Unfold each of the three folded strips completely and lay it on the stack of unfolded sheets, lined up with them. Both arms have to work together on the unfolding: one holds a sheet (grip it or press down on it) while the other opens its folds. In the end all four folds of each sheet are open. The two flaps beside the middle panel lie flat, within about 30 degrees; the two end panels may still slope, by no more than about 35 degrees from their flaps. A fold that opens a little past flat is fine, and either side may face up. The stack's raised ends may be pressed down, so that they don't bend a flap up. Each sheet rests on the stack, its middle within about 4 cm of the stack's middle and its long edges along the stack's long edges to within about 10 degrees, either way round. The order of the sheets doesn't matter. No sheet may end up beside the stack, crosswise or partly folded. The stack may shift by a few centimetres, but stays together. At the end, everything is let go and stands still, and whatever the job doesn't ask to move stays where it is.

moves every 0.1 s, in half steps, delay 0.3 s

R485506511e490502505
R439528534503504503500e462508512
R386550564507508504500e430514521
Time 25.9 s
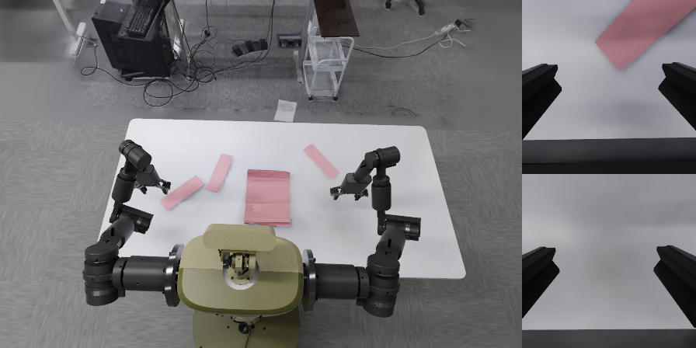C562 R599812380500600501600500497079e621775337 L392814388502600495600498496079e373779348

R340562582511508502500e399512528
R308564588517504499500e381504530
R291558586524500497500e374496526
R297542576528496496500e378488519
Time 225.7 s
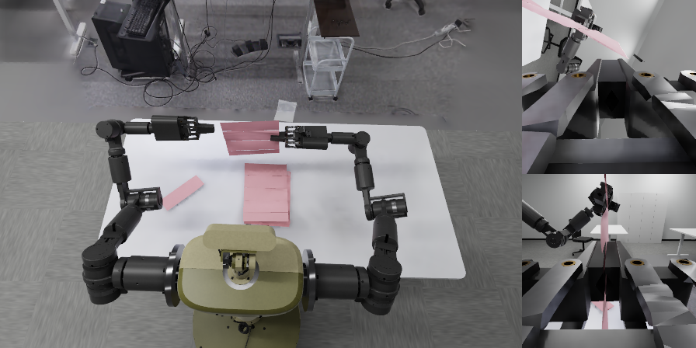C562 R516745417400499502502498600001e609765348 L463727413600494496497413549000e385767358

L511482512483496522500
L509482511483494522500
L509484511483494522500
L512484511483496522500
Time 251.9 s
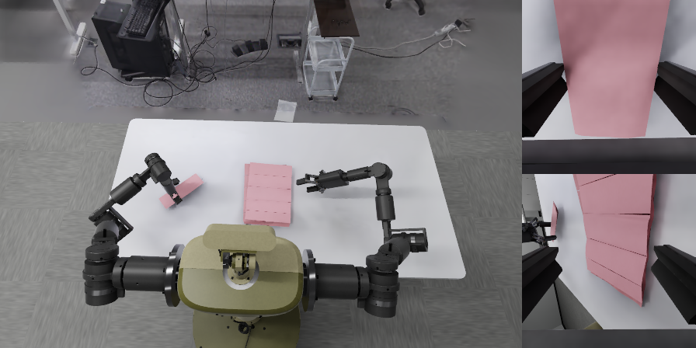C562 R551814396422562508561579497076e629782323 L404840395500600499565499424070e358773347

hold
hold
hold
L501498501e501498501
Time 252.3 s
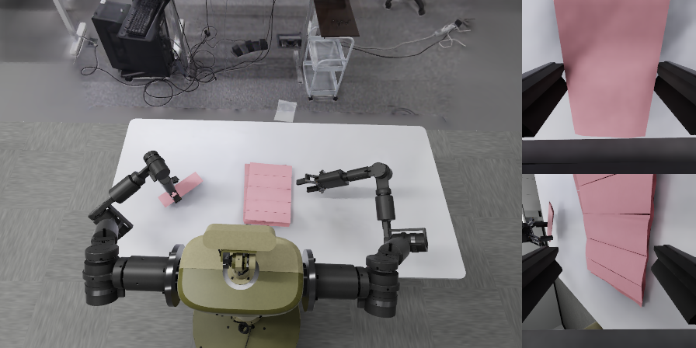C562 R551814396422562508561579497076e629782323 L404838395500600499565499424070e358772348

L504498504501494499500e503500503
L512496508501488499500e507500504
L519492512503484497500e512500508
L525490514503480497500e515502508
L528488517504476496500e517502508
L534486519505474494500e519502509
L538484521504470493500e520500510
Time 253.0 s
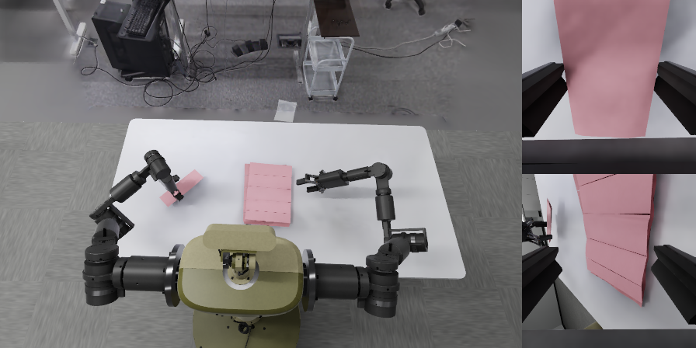C562 R551814396422562508561579497076e629782323 L407836396502600500574499432070e360772349

L544482523504466493500e525500511
L547478526505462491500e527500511
L549476526504460490500e529500513
L551474527504458490500e532500513
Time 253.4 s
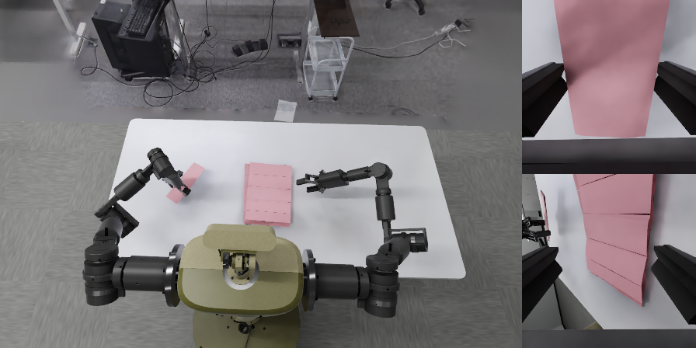C562 R551814396422561508561579497076e629782323 L415833401506600504587497451070e364773351

L554472527504456487500e532500513
L555470525504456487500e532498513
L556468524502454486500e535498512
L558464525502454483500e535496512
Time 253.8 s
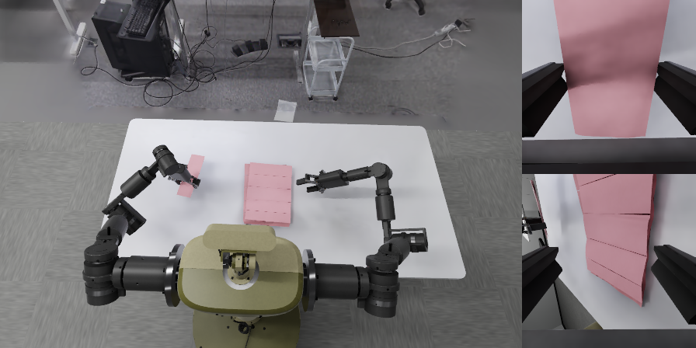C562 R551814396422561508561579497076e629782323 L426828406512599510598490482070e371773353

L559464524501454484500e535496512
L559464524499454483500e537494512
L558462522499456480500e536494511
L558462520498456482500e534494510
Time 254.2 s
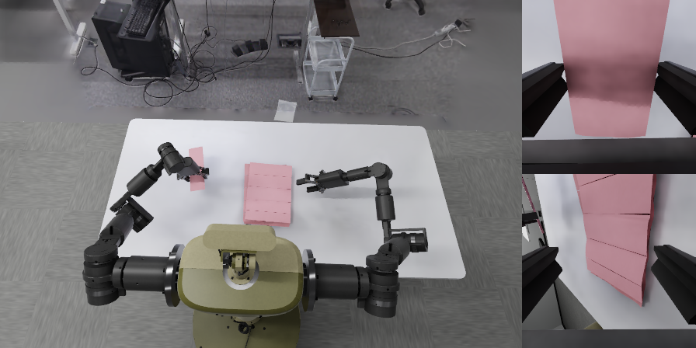C562 R551814396422561508561579497076e629782323 L438821411518597517596479518070e378772356

L556460518498456482500e536492511
L553460516498458482500e534492510
L552462514495462482500e533492508
L550462513495464482500e533490508
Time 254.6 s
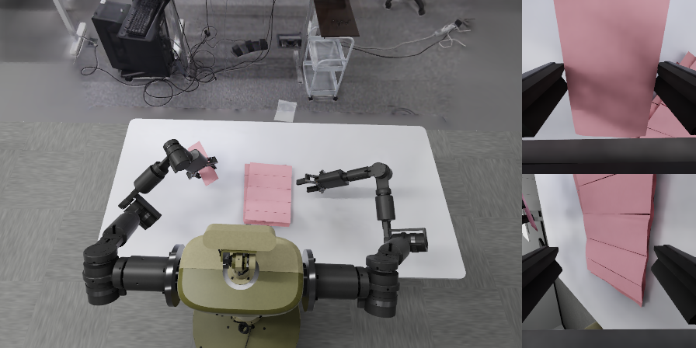C562 R551814396422561508561579497076e629782323 L449813416524594522581468550070e385771358

L546464512495464482500e529492507
L542466511496468483500e527492506
L539468508495472485500e526492504
L534472507496474486500e523492504
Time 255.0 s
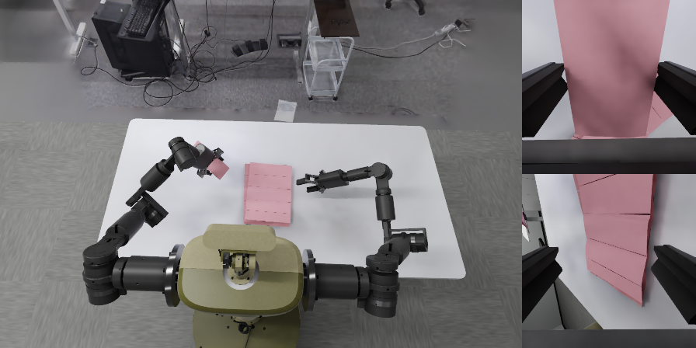C562 R551814396422561508561579497076e629782323 L460805418530592527558461572070e392769360

L530474506495478488500e519494503
L526480504495482490500e517494502
L521482503497486492500e514496502
L514488502498490493500e507498501
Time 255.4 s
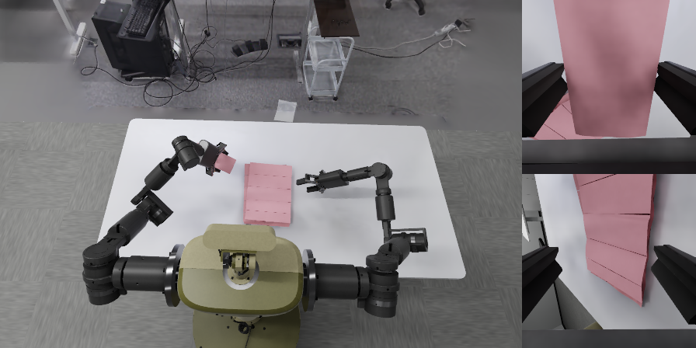C562 R551814396422561508561579497076e629782323 L467799420534589530538458583070e396768360

L507492501500494497500e504498501
L503496500e503500500
hold
hold
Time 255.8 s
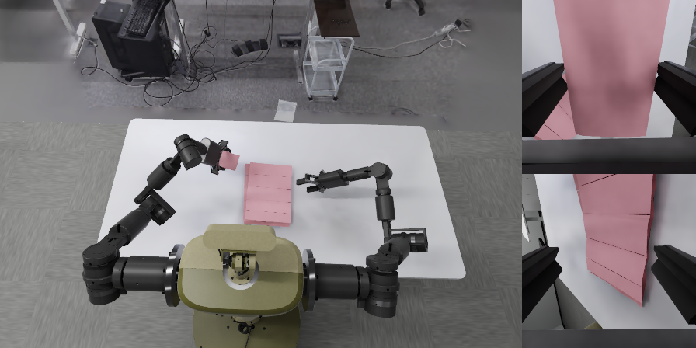C562 R551814396422561508561579497076e629782323 L470797421535588531529458586070e398767361

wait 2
R497500500503498500500e500502500
R492500503507496501500e499502499
R483500509513494501500e494504500
R472500513520490502500e492506500
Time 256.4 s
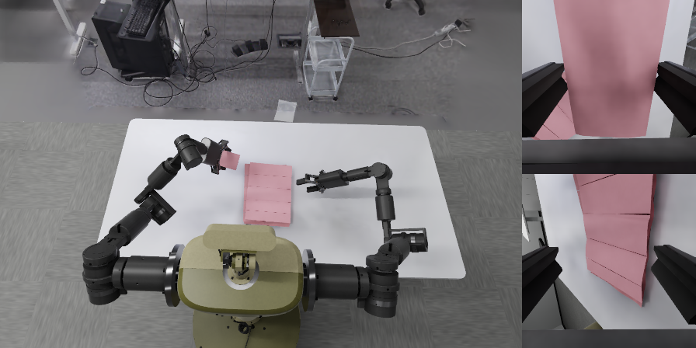C562 R551814396422561508562579497076e629782323 L470797421535588531529458586070e399767361

R464500516526488501500e489508501
R459500519530486500500e486508501
R452498521535484500500e483508501
R445494523540482501500e482510500
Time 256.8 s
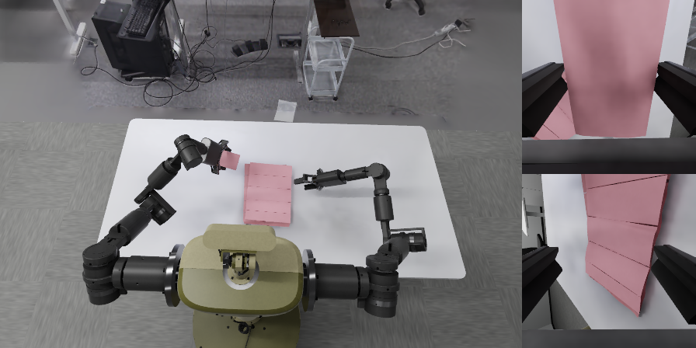C562 R546814399420559512561579513076e628783323 L470797421535588531529458586070e399767361

R439492523544480502500e480510501
R435490522545480500500e479512500
R433488523548482500500e477512501
R430484521551480500500e476512500
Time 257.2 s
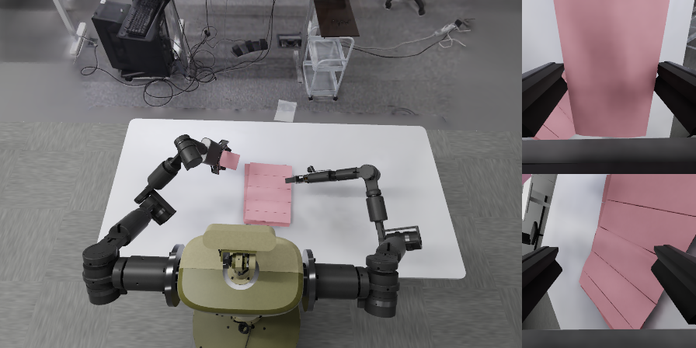C562 R535813404418555518557570543076e624785324 L470797421535588531529458586070e399767361

R429480519552482499500e475510501
R427476518554482497500e475510501
R429472516554482497500e475510501
R431470513554484497500e476510500
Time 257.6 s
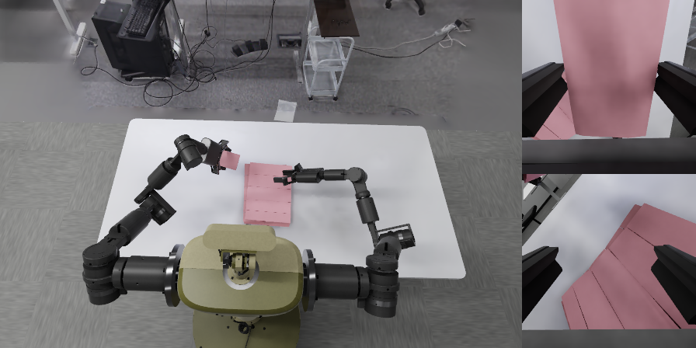C562 R521809409416547525548547574076e619787324 L470797421535588531529458586070e399767361

R434468511554486497500e477510498
R434466508551488497500e477508498
R438464506548490497500e476508500
R444466503547490496500e479508500
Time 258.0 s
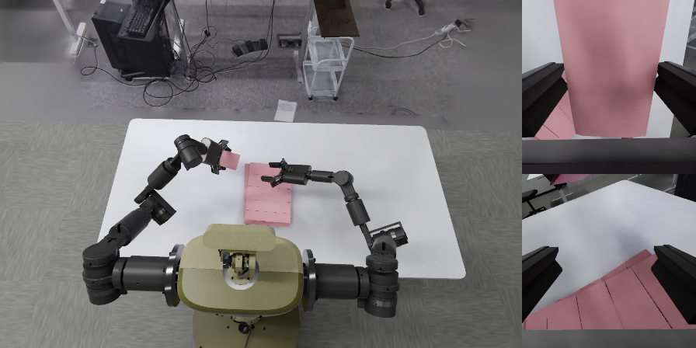C562 R506803412413538532539511592076e614789324 L470797421535588531529458586070e399767361

R450466501544492496500e480506501
R456468501538494497500e482506500
R460470499532496497500e484504499
R467474497528496499500e487504499
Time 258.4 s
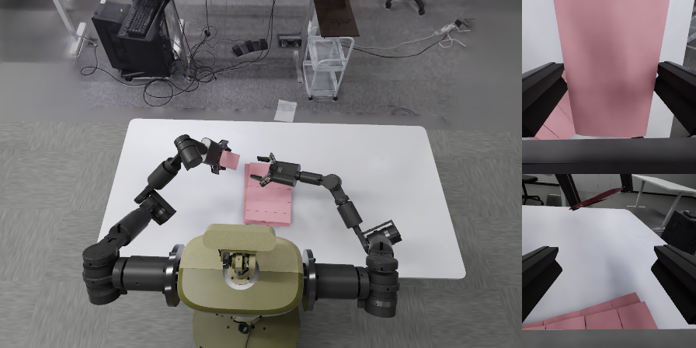C562 R495796413412528538532477592076e610790324 L470797421535588531529458586070e399767361

R474478499523498499500e490504499
R482484500517498499500e492502500
R490492499510498498500e494502500
R496496499e499500499
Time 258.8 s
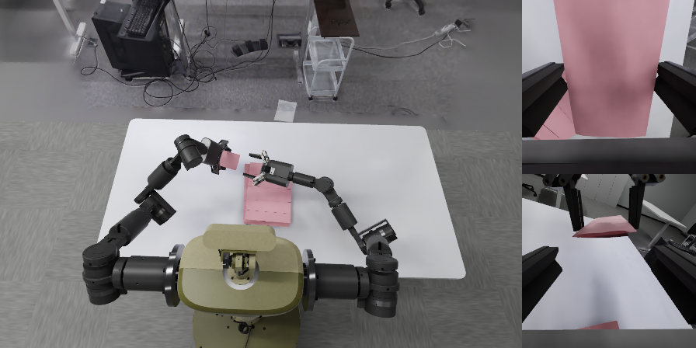C562 R488791413411521541529458586076e607791324 L470797421535588531529458586070e399767361

hold
hold
hold
hold
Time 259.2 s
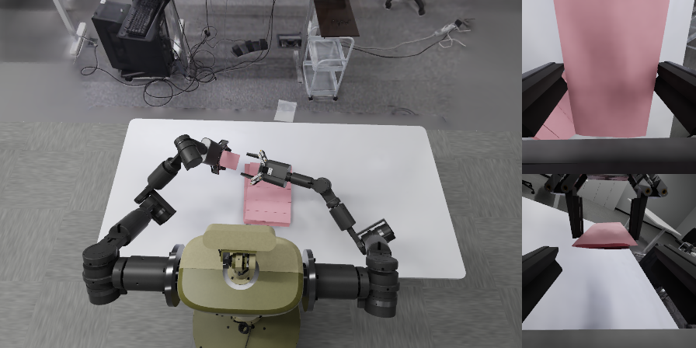C562 R487790413411520541528454584076e605791325 L470797421535588531529458586070e399767361

R489502503
R478502507503498500500
R475502507
R476502505
R487502502
R489502503
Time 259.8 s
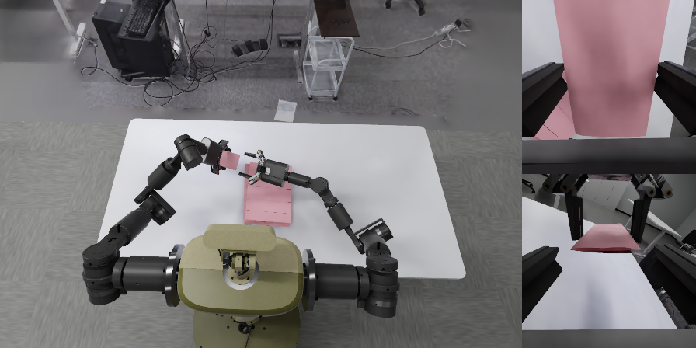C562 R483790413411520540527453584076e603791325 L470797421535588531529458586070e399767361

R486502506
R483502507
R486502506
R488502505
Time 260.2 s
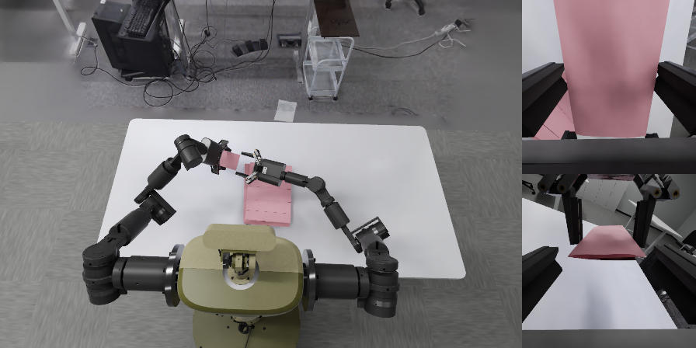C562 R480791414411520540527453584076e600791326 L470797421535588531529458586070e399767361

R488502505
R489502503
R489502503
R492502503
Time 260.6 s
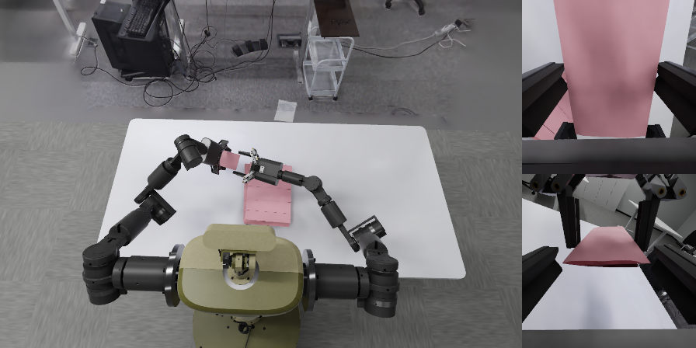C562 R477791416411520540527453584076e597791327 L470797421535588531529458586070e399767361

R492500503
R493500502
R493500502
R494502503
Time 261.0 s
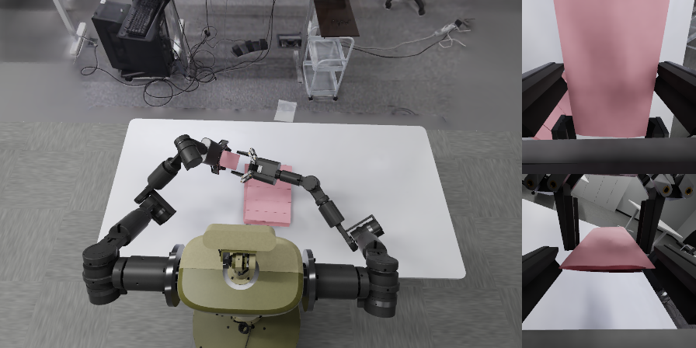C562 R476792416411520540527453584076e595791328 L470797421535588531529458586070e399767361

R494502503
R496502502
R496500502
R496500502
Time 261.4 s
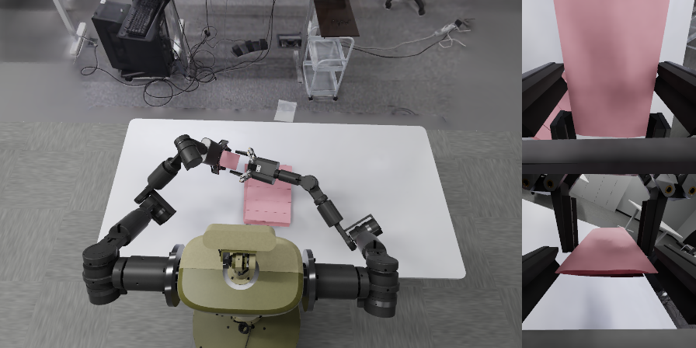C562 R474792417411520540527453584076e594790328 L470797421535588531529458586070e399767361

R496500502
R496500502
R496500502
R494502503
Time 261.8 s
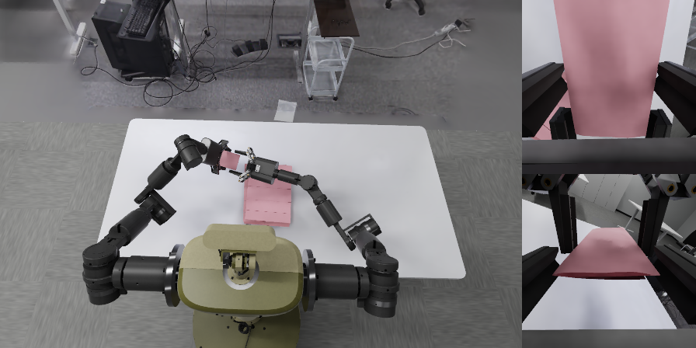C562 R474792417411520540527453584076e593790328 L470797421535588531529458586070e399767361

R494502503
R496500502
hold
R497500500500498500495
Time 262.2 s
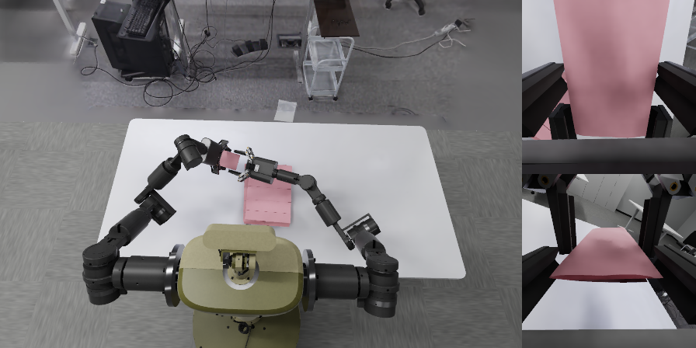C562 R473792418411520540527453584076e592790329 L470797421535588531529458586070e399767361

R500500500500498500495
R500500500500500500495
R500500500500500500495
R499500499500500500495
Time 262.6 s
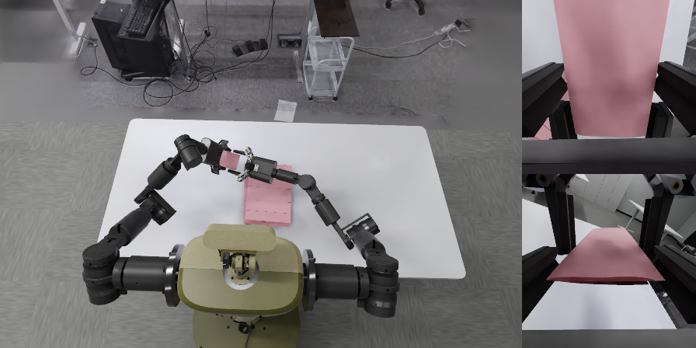C562 R472792418410520539526453584072e592790329 L470797421535588531529458586070e399767361

R500500500500500500495
R500500500500500500495
R500500500500500500495
R500500500500500500495
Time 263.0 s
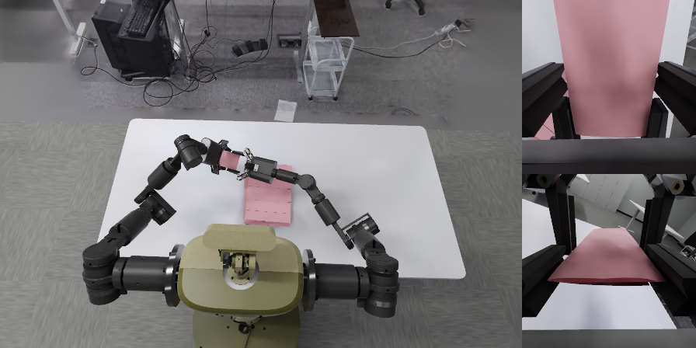C562 R472792418410520540527453584065e592790329 L470797421535588531529458586070e399767361

R500500500500500500495
R500500500500500500495
R500500500500500500495
R500500500500500500508
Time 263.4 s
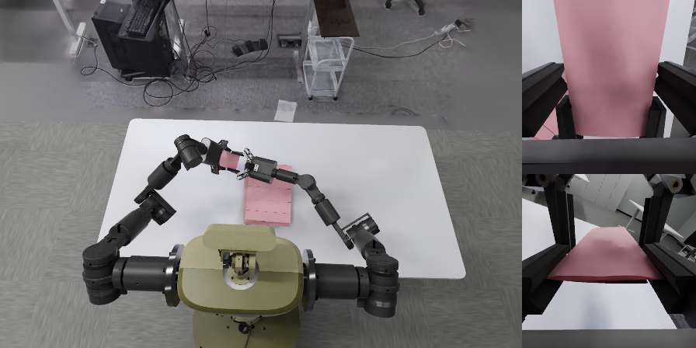C562 R472793418410520540527453584062e592790329 L470797421535588531529458586070e399767361

hold
hold
hold
L500500500500500500514
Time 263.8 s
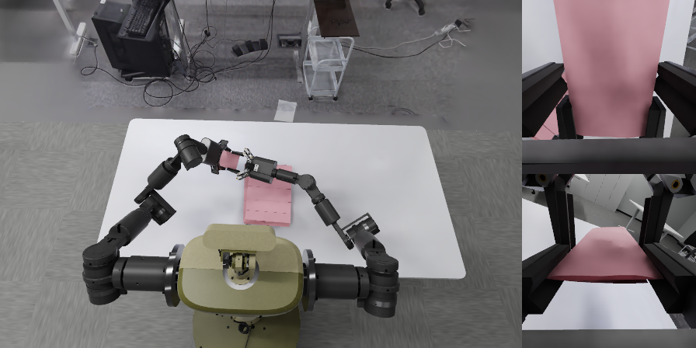C562 R472793418410520540527453584062e592790329 L470797421535588531529458586070e399767361

L500500500500500500507
L500500500500500500506
hold
hold
hold
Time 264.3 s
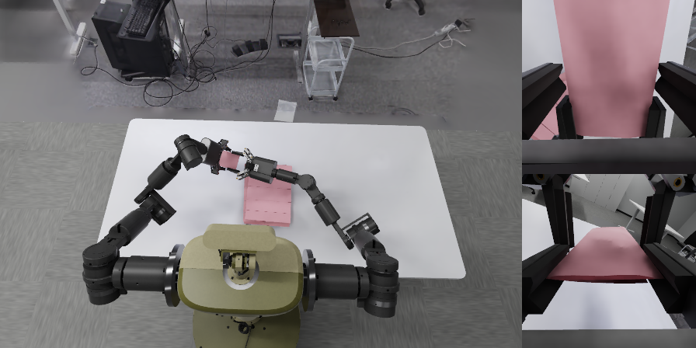C562 R472793418410520540527453584062e592790329 L470797421535588531529458586075e399767361

hold
L496490496
L491480492
L490476491
L491476489
L491474489
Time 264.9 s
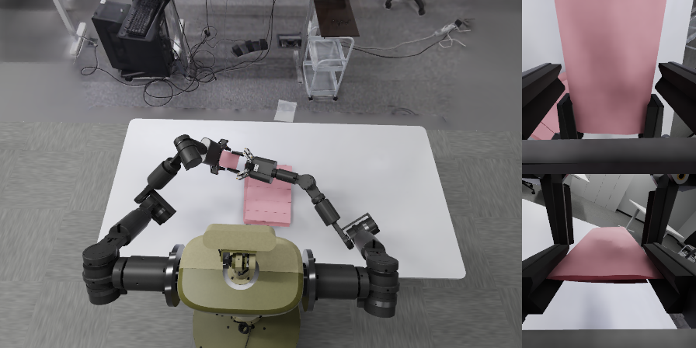C562 R472793418410520540527453584062e592790329 L469795420535588532529458586075e399766361

L490474491e483482509
L490476491e482482511
L488478492
L494488495
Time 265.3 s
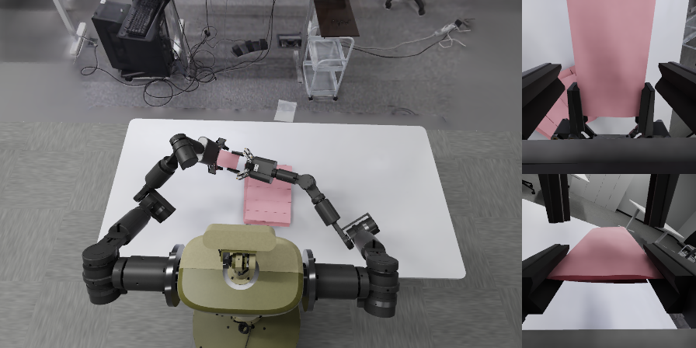C562 R472793418410520540527453584062e592790329 L467789418535588532528458586075e398764362

hold
hold
hold
Le500500500
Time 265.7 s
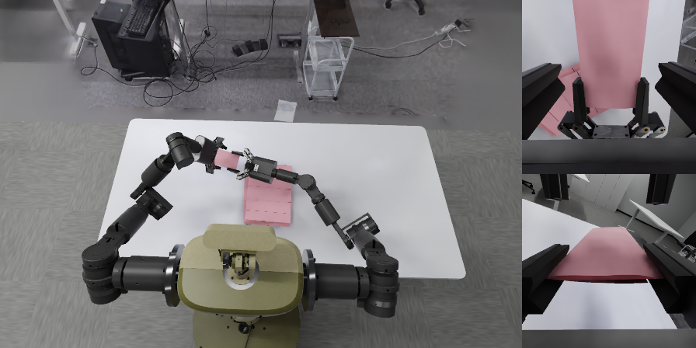C562 R472793418410520540527453584062e592790329 L466787417535588532529458586075e396762364

L499502499499502499500e499500499
L497504500497506500500e497500500
L494506500499510501500e497500500
L493506499499514501500e494502500
L493508499499516501500e493502499
L491508498497518500500e493502499
